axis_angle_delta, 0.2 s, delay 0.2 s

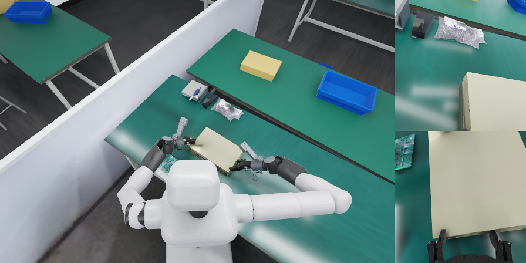R 326 -242 72, 32 58 -75, 65 -71 -27, 70. L 522 -7 65, 46 -61 -64, -60 -75 28, 0. Camera -154 14 1256, 53 -3 -85, -5 -100 0

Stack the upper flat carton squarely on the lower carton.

right position: -0.2 0.2 0.2; rotation: 0.80 -0.21 0.56 0.6
left position: -0.3 -0.5 -0.2; rotation: 0.00 0.03 -1.00 1.1
